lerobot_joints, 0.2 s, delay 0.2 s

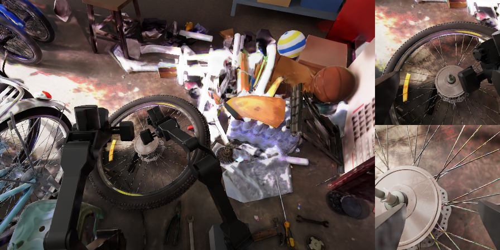R joints 31 137 104 -22 2 4, 503 87 209, 50 26 -82, 46 -89 0, 65. L joints 0 70 73 -44 0 0, 353 216 480, 77 0 -64, 0 -100 1, 85. Camera -82 -30 1107, 57 -3 -82, -4 -100 1
{"right_j1.pos": 31.4, "right_j2.pos": 137.0, "right_j3.pos": 103.9, "right_j4.pos": -22.1, "right_j5.pos": 2.5, "right_j6.pos": 3.6, "right_grip.pos": 76, "left_j1.pos": 0.1, "left_j2.pos": 69.6, "left_j3.pos": 73.3, "left_j4.pos": -43.5, "left_j5.pos": 0.4, "left_j6.pos": -0.2, "left_grip.pos": 99}

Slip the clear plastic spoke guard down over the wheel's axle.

{"right_j1.pos": 30.8, "right_j2.pos": 132.8, "right_j3.pos": 100.6, "right_j4.pos": -23.0, "right_j5.pos": 2.1, "right_j6.pos": 3.1, "right_grip.pos": 82, "left_j1.pos": 0.1, "left_j2.pos": 69.6, "left_j3.pos": 73.3, "left_j4.pos": -43.5, "left_j5.pos": 0.4, "left_j6.pos": -0.2, "left_grip.pos": 99}
